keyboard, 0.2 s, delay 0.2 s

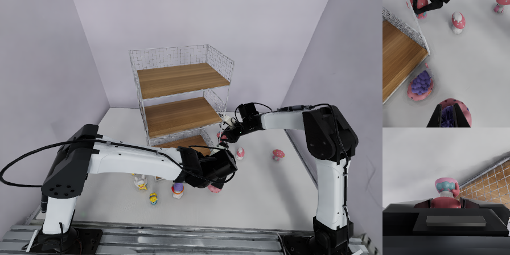R 170 596 615, -58 73 36, -54 -2 -84, 38. L 106 534 368, 37 71 60, 85 -1 -52, 13. Camera 672, 2 66 75, 100 -2 0

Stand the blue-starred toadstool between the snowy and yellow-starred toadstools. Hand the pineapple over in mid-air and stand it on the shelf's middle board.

R> d22 r7 s4 i1 e5 x37 L> x13
